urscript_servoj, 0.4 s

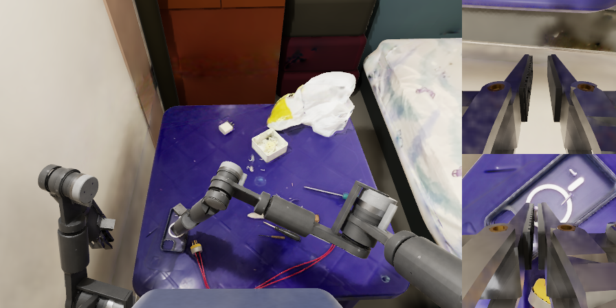R joints -36 107 26 -67 40 76 25, 431 191 52, 21 43 -88, 71 -69 -17, 3. L joints 49 98 -77 -109 -6 151 66, 370 381 96, 0 0 -100, -100 -7 0, 14. Camera 12 -4 957, 62 3 -79, 0 -100 -3
servoj([-0.6276, 1.8648, 0.4579, -1.1621, 0.6964, 1.3252, 0.4317]) # right
rq_move(243) # right
servoj([0.8569, 1.7032, -1.3496, -1.9109, -0.1007, 2.6295, 1.1604]) # left
rq_move(208) # left

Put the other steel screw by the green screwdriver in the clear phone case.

servoj([-0.6491, 1.8677, 0.4449, -1.1342, 0.6819, 1.2942, 0.4228]) # right
rq_move(255) # right
rq_move(199) # left
